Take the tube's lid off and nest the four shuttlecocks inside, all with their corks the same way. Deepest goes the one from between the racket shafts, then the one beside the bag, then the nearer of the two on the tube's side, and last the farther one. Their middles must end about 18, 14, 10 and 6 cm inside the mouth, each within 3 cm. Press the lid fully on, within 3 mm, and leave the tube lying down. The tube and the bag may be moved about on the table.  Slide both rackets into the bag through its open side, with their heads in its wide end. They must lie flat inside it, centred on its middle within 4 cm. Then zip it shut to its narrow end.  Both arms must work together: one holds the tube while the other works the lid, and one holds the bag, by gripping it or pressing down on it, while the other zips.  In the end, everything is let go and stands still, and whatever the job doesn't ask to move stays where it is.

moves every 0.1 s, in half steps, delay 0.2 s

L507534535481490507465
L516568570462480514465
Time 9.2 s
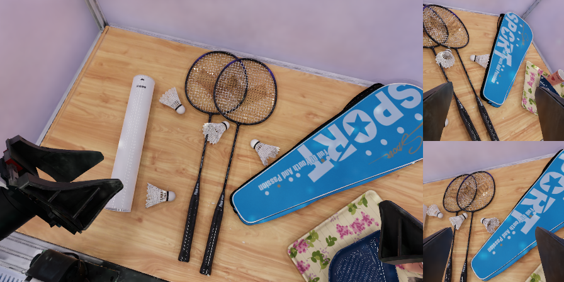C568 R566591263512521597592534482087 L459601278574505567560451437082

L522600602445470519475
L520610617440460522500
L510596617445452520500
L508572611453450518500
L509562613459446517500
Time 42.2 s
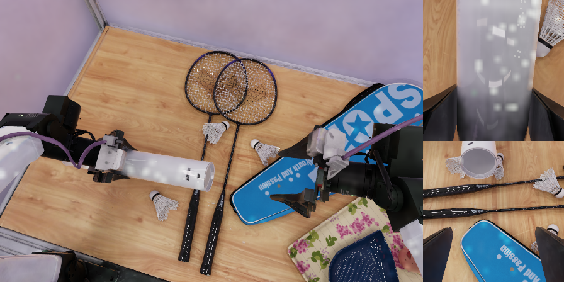C568 R527631282411538525527499596087 L451663299580559495481517403064

R432518501498494509500 L508488492496500491490
R433520505498498507500 L507494494497498495490
R437520510 L503498497
R439526512 L500500500
R457520509
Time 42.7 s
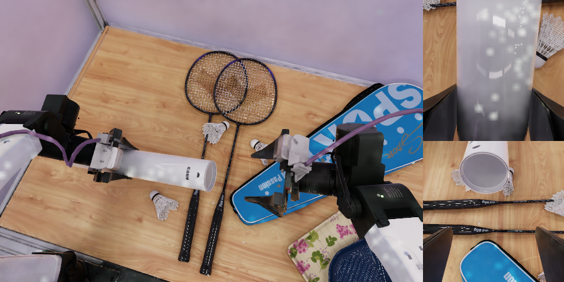C568 R514636282409535521522498598087 L453660298584554493482517403064

R475516507
R490508503494504502500
R495506497
R496510493494500500500
R495510489492500500500
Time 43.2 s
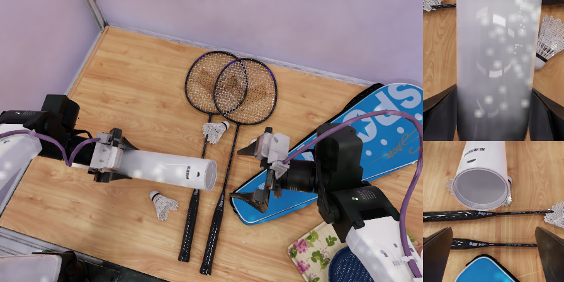C568 R509637285409533523523496597087 L453660298584554493482516403064

R495510489494498500500
R496508491
R498504494
R499504496 L499504498
R501502496 L499504496
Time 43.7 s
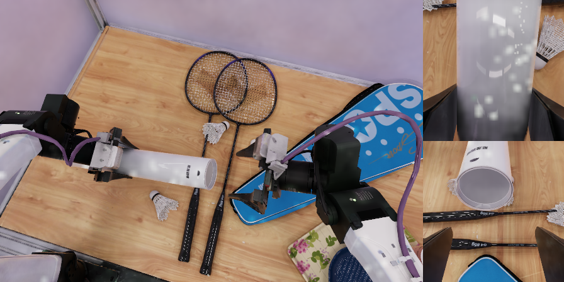C568 R509638284409534522523498597087 L453660298584554494482517403064

R501502496 L499504498
R501502496
hold
hold
hold
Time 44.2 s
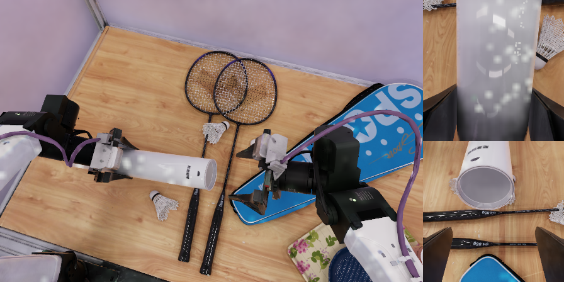C568 R509639283409534522523500597087 L453660298584554494483517403064

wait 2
R479494499501504498500
R460490496501506496500
R460490498501506496500
R462486504503510495500
R472484513503512497500
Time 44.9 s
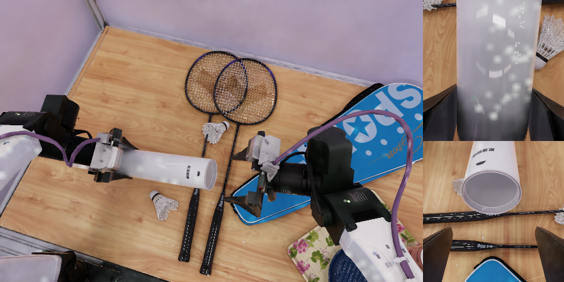C568 R504640281409537519521502598087 L452660298584554494483516403064

R479484516506512498500
R477484516506510500500
R482486519506508500500
R482488519506508500500
R482492519506506500500
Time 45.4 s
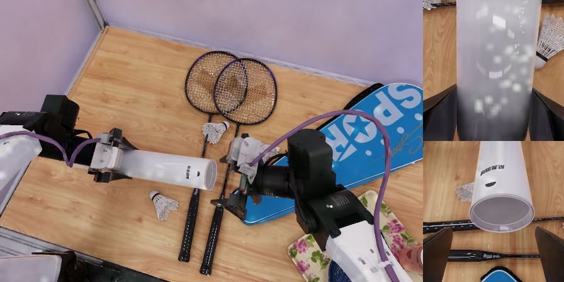C568 R499640281410539521524502597087 L452660298584554494482516403064

R481494522507506502500
R481494523507506502500
R481492523507506502500
R487488520507506502500
R492486519507506502500
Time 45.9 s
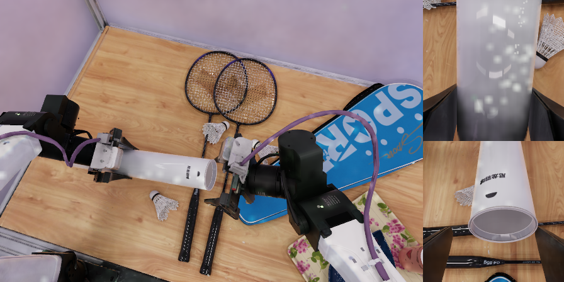C568 R496641282411539522524502597087 L452660298584554494482516403064

R497484519507506502500
R496484518507506502500
R496484518507506502500
R496484518507506502500
R498484515507504502500
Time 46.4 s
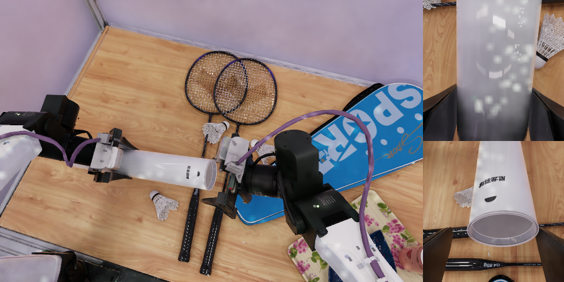C568 R495641282411539522525502597087 L452660298584554494482516403064

R497488511507502502500
R498490507
R499492504
R498496501
R500496500
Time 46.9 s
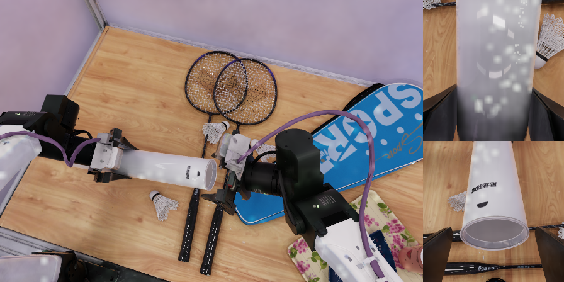C568 R495640284411538525527499596087 L452660298584554494482516403064

hold
R500498500500500500460
R500498500500500500460
R500498500500500500460
R499498498500500500460
